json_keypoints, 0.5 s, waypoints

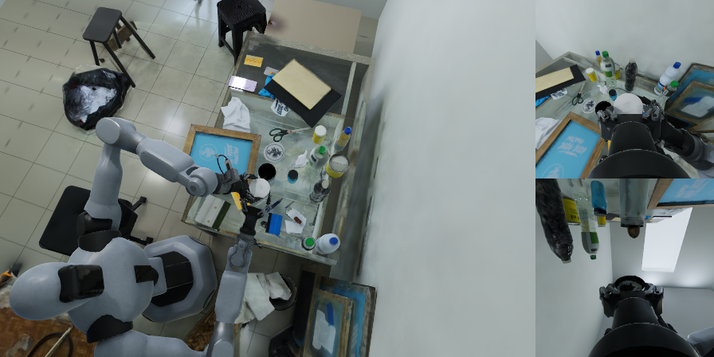R 607 199 295, 51 81 29, -84 54 -3, 86. L 608 198 294, 64 -6 -76, -5 -100 4, 86. Camera 552 -99 1441, 8 28 -96, 96 -28 0
{"right": {"points": [545.7, 102.4, 259.5, 651.6, 170.4, 296.6, 562.4, 228.1, 293.0]}, "left": {"points": [530.8, 206.1, 385.8, 605.3, 145.4, 296.4, 610.7, 251.4, 292.1]}}

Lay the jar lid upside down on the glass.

{"right": {"points": [546.1, 103.4, 260.4, 634.8, 182.5, 296.9, 579.9, 218.1, 294.7]}, "left": {"points": [530.1, 205.7, 386.6, 604.5, 143.3, 297.3, 610.0, 252.9, 292.9]}}
